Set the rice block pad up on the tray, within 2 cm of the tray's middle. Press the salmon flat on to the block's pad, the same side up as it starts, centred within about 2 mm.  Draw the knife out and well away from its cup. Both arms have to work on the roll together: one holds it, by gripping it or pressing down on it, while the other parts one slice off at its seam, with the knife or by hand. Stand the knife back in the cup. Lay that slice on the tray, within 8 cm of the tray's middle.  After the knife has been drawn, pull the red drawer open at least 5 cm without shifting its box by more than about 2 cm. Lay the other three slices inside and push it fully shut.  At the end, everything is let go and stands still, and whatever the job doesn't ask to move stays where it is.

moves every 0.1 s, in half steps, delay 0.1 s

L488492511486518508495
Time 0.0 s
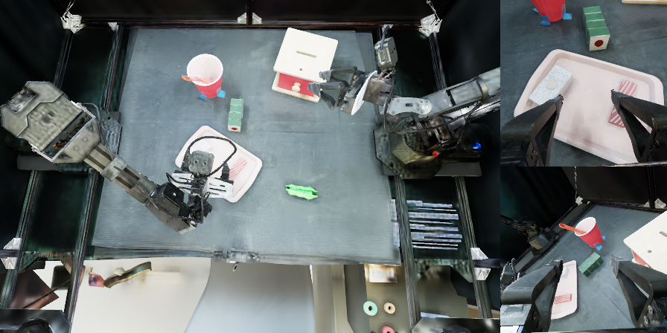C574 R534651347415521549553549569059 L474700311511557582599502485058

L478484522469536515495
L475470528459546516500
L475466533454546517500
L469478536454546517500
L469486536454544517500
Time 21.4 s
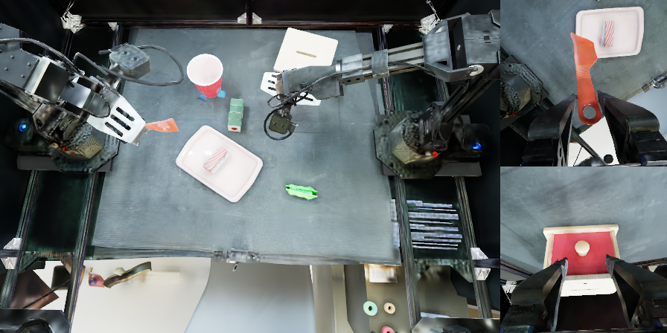C574 R528690366511589543405496532047 L443640312509598519583503444023

R522560527502498495500 L538508637
R519552517 L542512637499498503490
R516536507 L544512636
R513524502499500494500 L544506636
R512516500 L540518629
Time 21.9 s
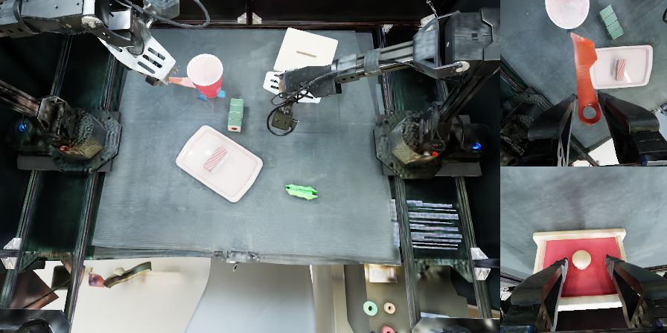C574 R530697370511589544405496530047 L452642342508598519583504444023

R512516498 L538534621
R512516498 L526582579
R511514496 L513622543498500501490
R510512497500500496462 L506632510
R508508498499500498462 L503624505
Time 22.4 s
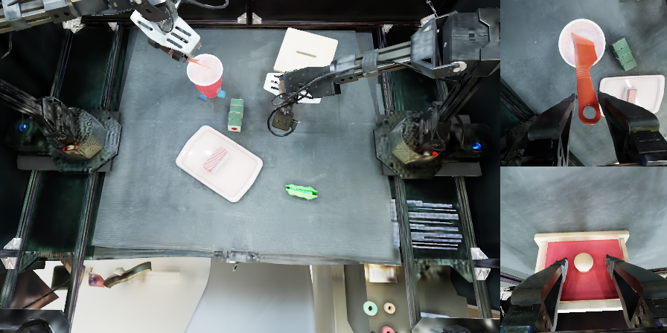C574 R530698370512589544405498531041 L458657358507598519584504446023

R503504498499500498476 L500596504
R502502499500500500486 L498574505
R488500470500500500486 L496550505
R474498441501498502486 L495538503
R460496405 L500518500501500497490
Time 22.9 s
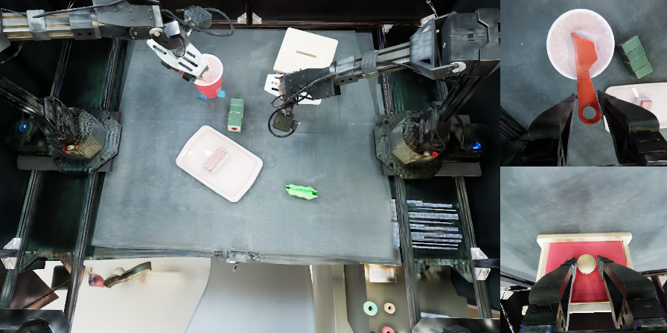C574 R530699368513589544405498531025 L458674359507598518583504444023

R457498387 L505504497
R458496388 L503500496501500497520
R463498402 L501500497499500498520
R470498423 L500464496500502496514
R476498440 L500430496502502495500
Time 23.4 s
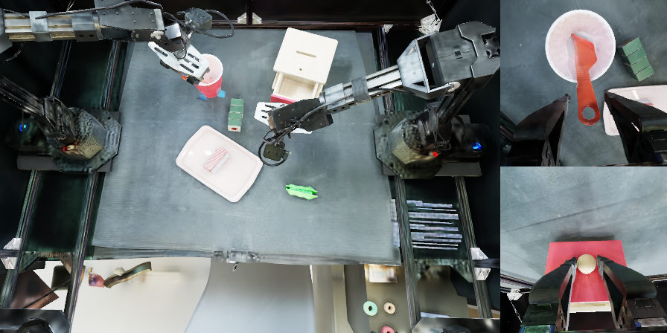C574 R524699348513588545405498530025 L459675359508598519583504445041

R487500468 L513420502489482497500
R498500488497500499490 L525430507477464504500
R498500497497502499521 L535462505465448508514
R498498497497502499521 L540484503461442508514
R486456478497498504515 L546492500460442506508
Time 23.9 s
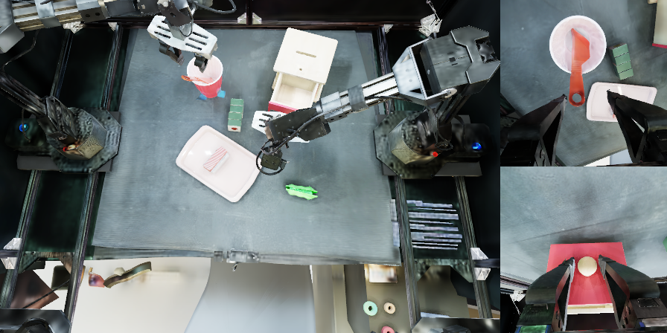C574 R523700344513589544405499531036 L464663359501600506594501465051

R474412462498496508500 L546494500460440506500
R437400462493492508500 L546492504459438505500
R410410470488488507500 L544492505459438505500
R383452504482482505513 L530490504473462501500
R365484530478480506513 L513490502488484500500
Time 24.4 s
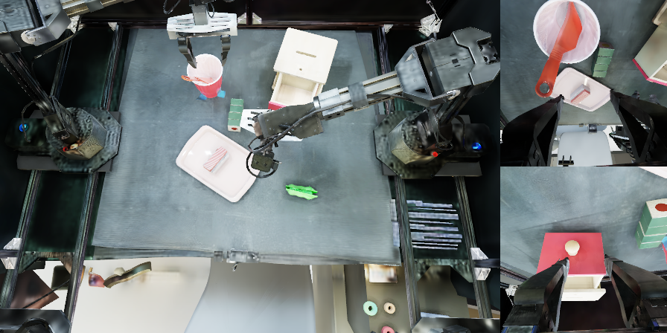C574 R510686338510591539403500523049 L476662360499597475599505513055

R370500571476480507507 L505488497
R379500598474480510500 L503490494
R414522580480486509500 L503490496
R443544553489492509500 L503490496
R467528514495494507500 L501494497
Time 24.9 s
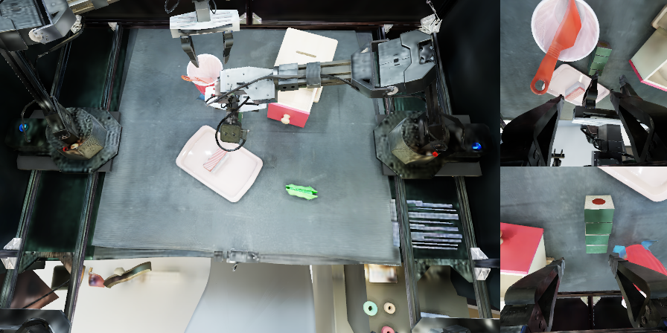C574 R490693353505596526401502511056 L476662360499596474599505515055

R477502497498496508500 L499494498
R485484497499498507500 L499494498
R486482496498498505500 L499494498
R488482495 L499494498
R489482497 L497496499
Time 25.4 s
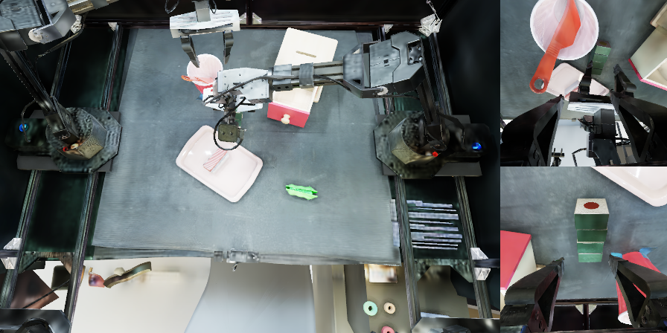C574 R488697354503597524400501509056 L476661360500596473599504515055

R492484498
R494488497
R494488497
R497492499
R498494501
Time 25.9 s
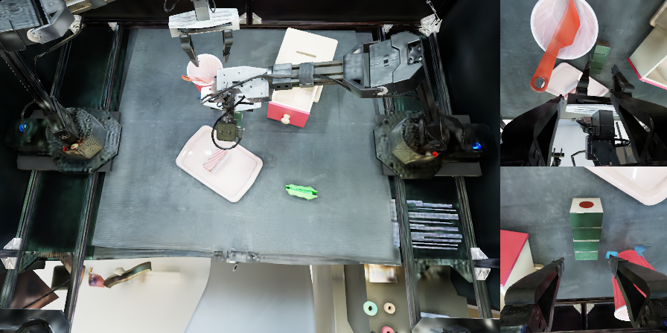C574 R487695354502597524400500509056 L476661360501596474599504515055

R500494500
R500494500
R500496500
R500496500
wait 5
R501524502
R500546504
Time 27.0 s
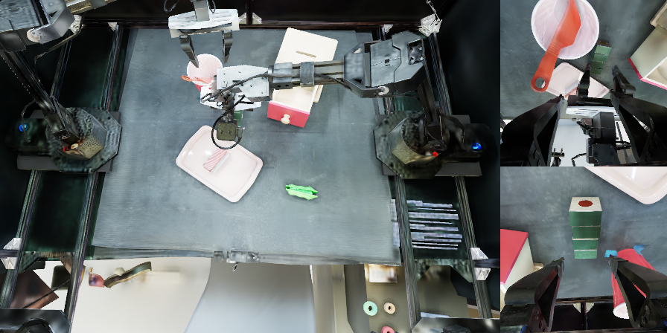C574 R486695354501597524400499509056 L476661359500596473599504515055

R503558505
R506562503
R511558503502502495500
R511550503502502495500
R510540501
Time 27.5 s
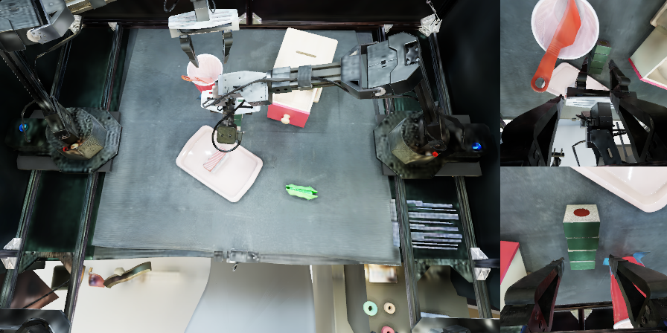C574 R485701354498597524400496508056 L476661359500596473599504515055

R510532501499502494500
R510528501
R509526500
R510526501
R510526501
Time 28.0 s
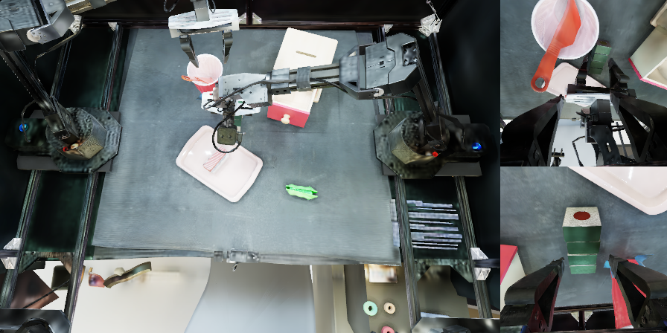C574 R486703354499597524400497508056 L476661359500596473599504515055

R509520500500500496467
R505510502501500497467
R504506503502500499479
R503504501500500500486
R503506501500500500486
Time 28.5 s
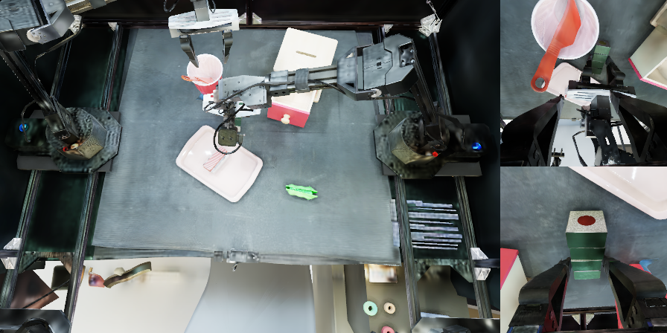C574 R486704354501597524400498509038 L476661359500596473599504515055

R503506501500500500486
R503506501
R503506501
R496468493501498502490
R489432485501496506490
R500398468500486504490 L522504486
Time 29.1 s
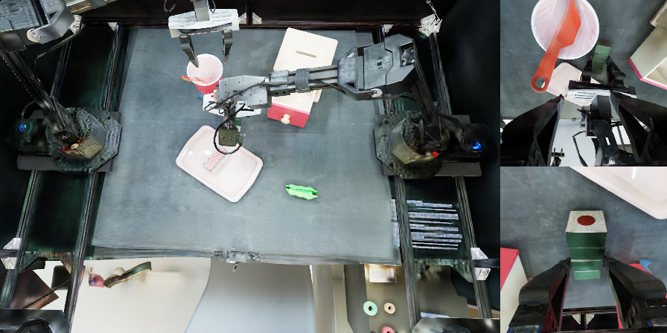C574 R487703354502597525400500509038 L476661359500596473599504515055

R508368449501476506490 L545506470
R517372440500470504490 L573512445
R522390442500468500490 L591516428
R523414451499474498490 L580520430
R517424461500480500490 L563524437
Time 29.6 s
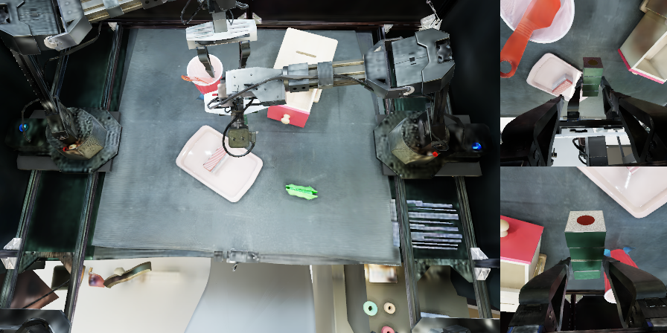C574 R490683344497597524400499492038 L488661351501597474599503516055

R509448475499488503490 L535518464
R503468485500492504490 L517510486
R498476492500496504490 L506508499
R498482497 L504508500
R500484496 L505506502
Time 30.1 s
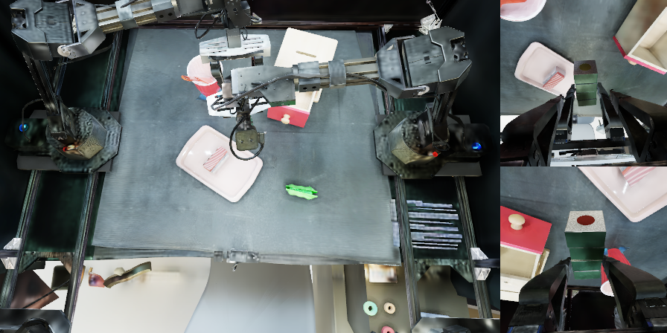C574 R492677341497597524401500486038 L493663344500596474599503514055

R498482497 L503508501
R497484495 L503504498
R498490497
R498494497
R497496499
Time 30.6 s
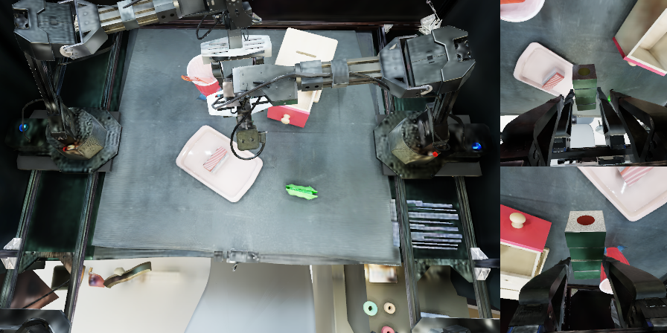C574 R492675340496597524401499485038 L494664344500596474599504515055

hold
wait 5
L499528498
L496556493498496501500
L494564490
L495556487
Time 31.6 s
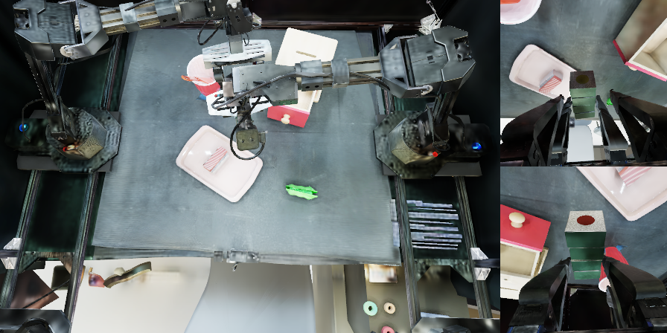C574 R492675340495597524401499484038 L494669344501596473598504517055

L495542487
L497534486
L495522487
L494514490
L493508492
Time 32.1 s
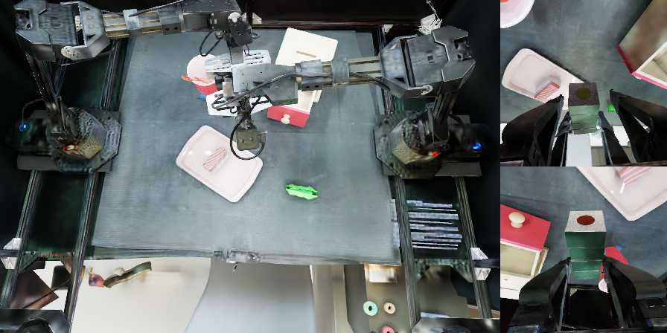C574 R492675340495597524401499484038 L495676343502596473598503519055

L494506494
L494508494
L494506494
L496506493500502500466
L498502497500502500466
L500500496500502500480
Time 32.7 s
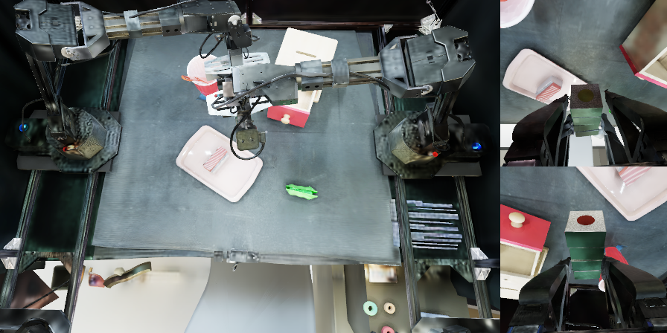C574 R492675340496597523401499485038 L494677342501596473598504518038

L501498497500500500485
L500498500500500500485
L501498497500500500485
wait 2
L499498507
L499498514
L494500533
L493498552
R536500491500508500490 L472500527500514500490
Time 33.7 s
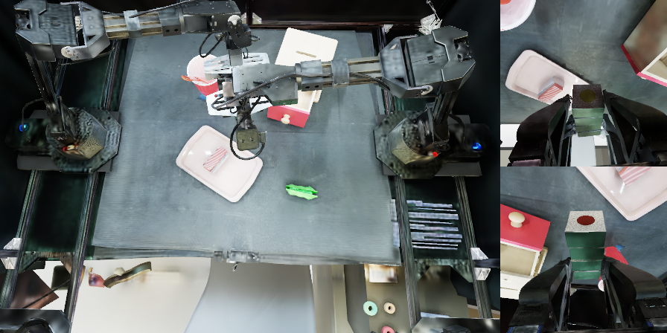C574 R491675341495597524401499484038 L493677343500596472599504515038

R571498479500514500490 L452504500500530500490
R618492468499522498490 L424504463501550502490
R642492464499528498490 L413496434502564499490
R641494490499532498490 L408514419501570497490
R632496518500532496490 L407534417501572497490
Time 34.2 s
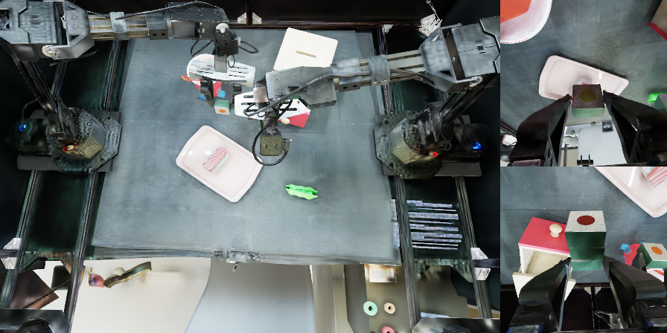C574 R514672336497597524400497502038 L477679335490596474597504475038

R593500581500534496490 L410554426502568499490
R563500628500536496490 L414562429502564499490
R542504639500536496490 L441568453502542499490
R534504626500530496490 L463570475500524500490
R525518580499518494490 L484546495501508502490
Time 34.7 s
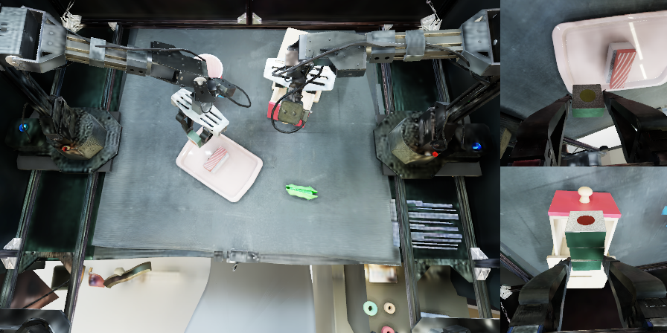C574 R527670356503597524403497525038 L461691321482596481578503438038

R513530548500510496490 L491526505
R506528522 L495512507
R507526508497502495490 L494512506
R509522504496502493490 L494510506
R511522503498502492490 L494508506
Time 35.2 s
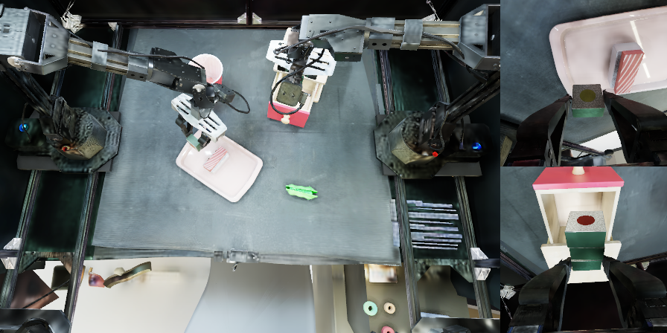C574 R528670364503597525405495530038 L460694321481597481577503436037

R510522501499502494490 L496506505
R508520502499502494490 L497504504
R507516501499502494490 L497502504
R505510502
R504504503
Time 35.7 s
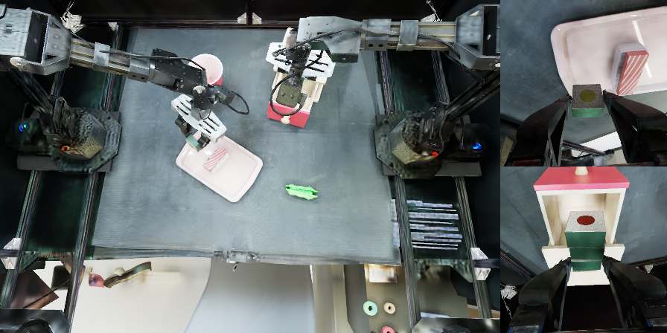C574 R529673365506597524405498531038 L459695321480596482577504436037

hold
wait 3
R504514503500498500490 L504518503
R507530505 L507536505
R504558507 L508544502
R500580504 L509544500
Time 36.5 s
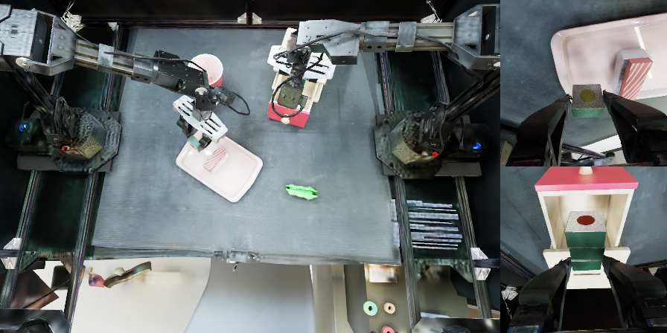C574 R530677365507597524405499531038 L460699322480596482577504436037

R498588501 L507534496
R500586500 L506528494
R500570500 L503518494
R497554499 L502508495
R499538498 L500504496
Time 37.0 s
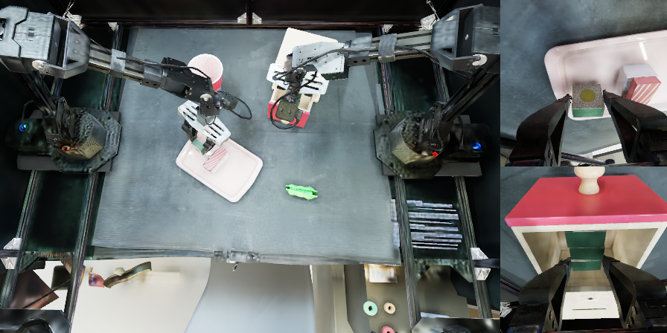C574 R530694366507597524405499531038 L461705322480596482577504437037

R499530498 L500502496
R497516499 L497502495
R499506498 L500500496
R499502498501498502514 L501500497500500500514
R500500500501498502507 L501500497500500500509
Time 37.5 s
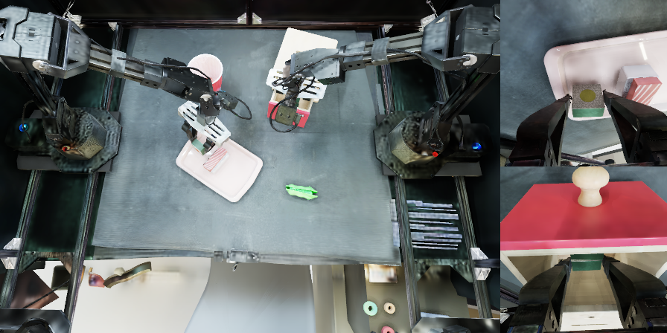C574 R530699366507597524405499531039 L461705322480596482578504437039

L501500497500500500506
hold
hold
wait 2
L506460499500500496500
R497496499 L514418501501500493500
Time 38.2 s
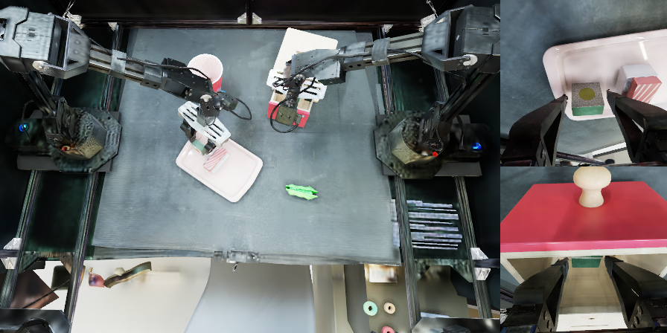C574 R530699366506597524405499530045 L461705322480596482577504437047

R493462499502498503500 L500378488500500491500
R489426501501498506500 L482360476501500493500
R483386486501498506500 L467384466501502497500
R479364471 L463414466501502502500
R473416423499498498464 L476452481
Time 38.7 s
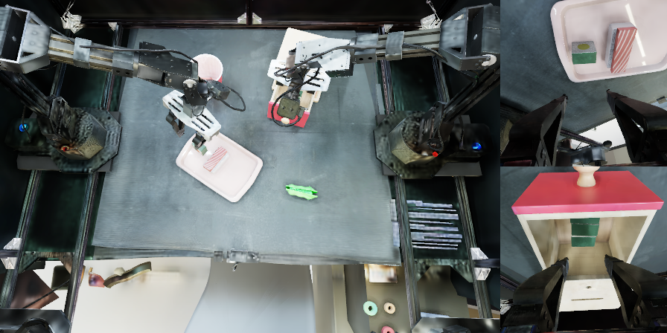C574 R530686365504597525405496530045 L457684317481596481577503436047

R466472386497500495464 L492476493
R456502360498500497478 L501488502
R449510352 L504490503
R460554392 L504490503
R473598432 L503492501
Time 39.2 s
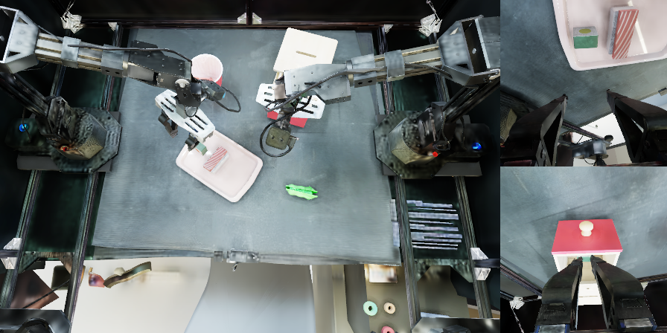C574 R522681340506597525405498530008 L454680315479596481577504436047

R487612477 L503492501
R496606497 L504494503
R501566502 L503496501
R501534502 L503498501
R501512502
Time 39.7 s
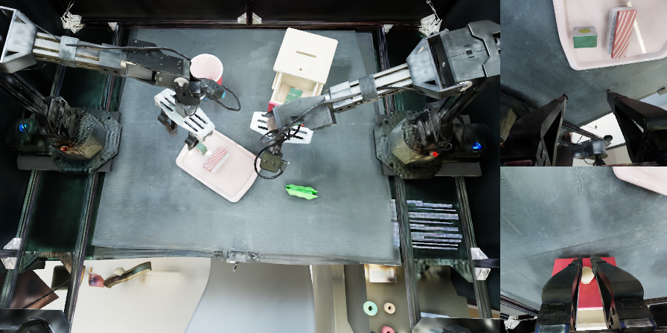C574 R520698335505597524404498529008 L455679315480596482577504436047

R501508502
R503508501
R503508501
R501506502
hold
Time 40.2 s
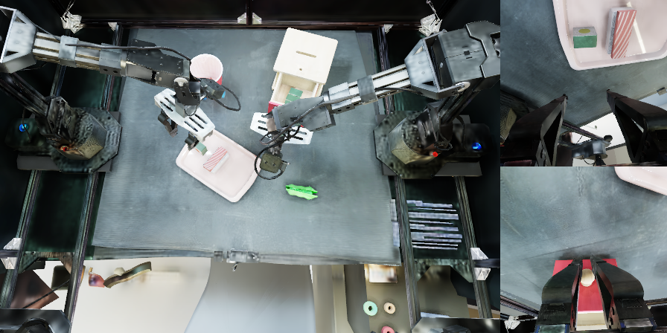C574 R520699335506597525405498530008 L455679315480596482577503436047

hold
hold
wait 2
R507494533499502503500
R513488564500502504500
R523486595
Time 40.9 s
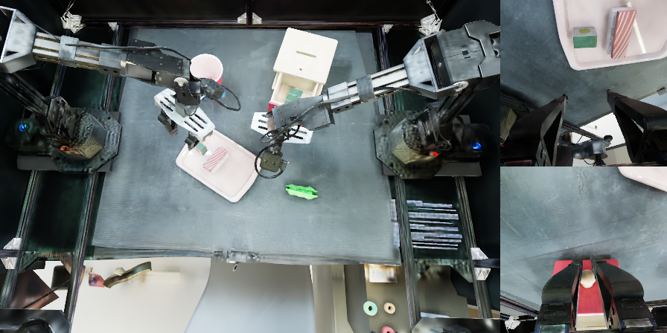C574 R521700339506597524405499531008 L455679315480596482577503436047

R529488605
R533492608
R534494605
R527494586
R522494568
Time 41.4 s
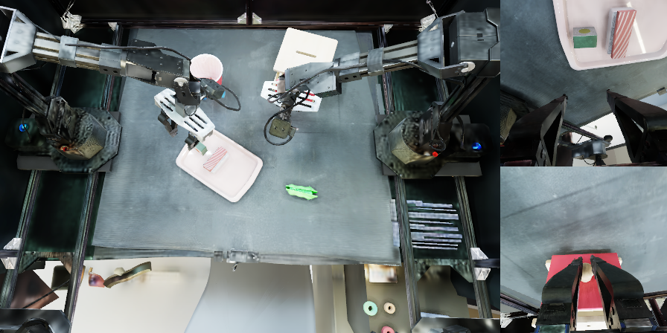C574 R527699359506597524405498531008 L455679315480596482577503436047

R517502543502498499500
R512508525501496497500
R506506510
R505504509
R506502510
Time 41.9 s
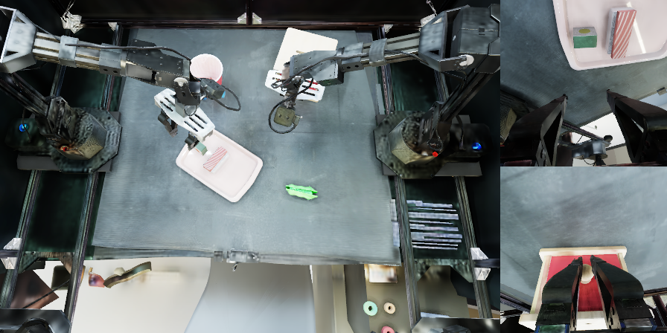C574 R529700366505597524405498530008 L455679315480596482577503436047

R508502509
R507500508
R506502506
hold
hold
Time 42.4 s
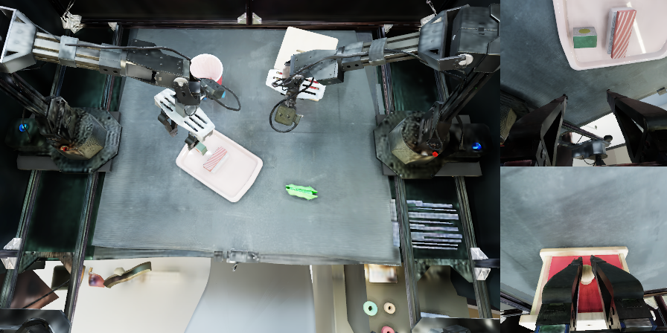C574 R530701367506597524405498530008 L455679315480596482577503436047

hold
R496488484500500500540
R488478463500500500540
R480448445498500501537
R468422431500498504518
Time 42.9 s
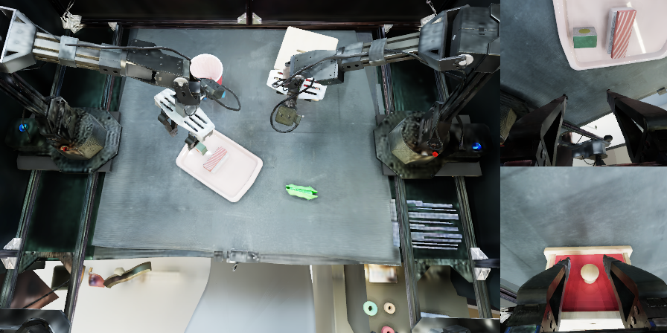C574 R531699365509597524405501531046 L455679315480596482577503436047

R466414436499496507507
R471424445499496507500
R478448464498498505500
R482470476498498505500
R483482482498498505500
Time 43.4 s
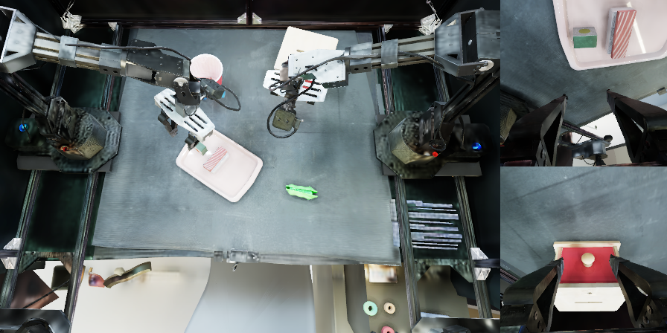C574 R528688358509596525405501531058 L455679315480596482577503436047

R483486482499498507500
R483486482499498507500
R485486481498498505500
R487488485
R492492491
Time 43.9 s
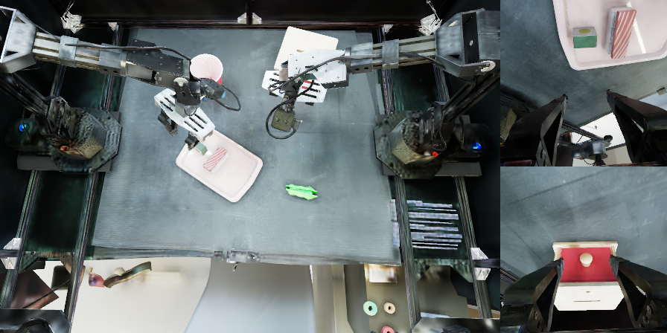C574 R527686356507597524405500530058 L455679315480596482577503436047

R495496496
hold
hold
hold
hold
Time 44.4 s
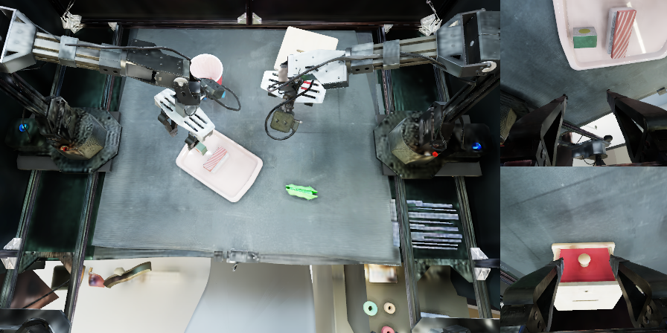C574 R526685355506597524405499530058 L455679315480596482577503436047

hold
hold
hold
hold
hold
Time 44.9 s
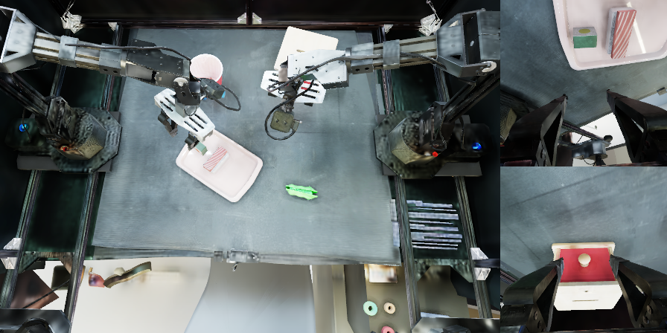C574 R526685355506597524405499530058 L455679315480596482577503436047

hold
hold
hold
hold
hold
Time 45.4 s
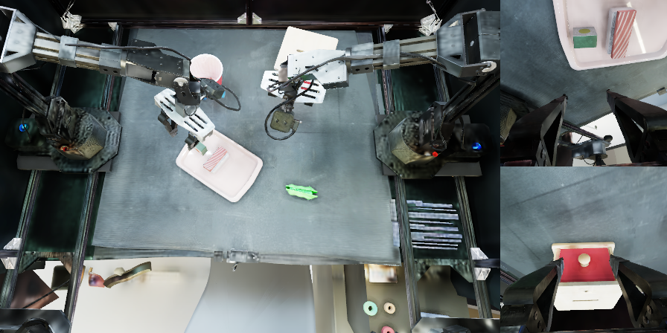C574 R526685355506597524405499530058 L455679315481596482577503436047

done
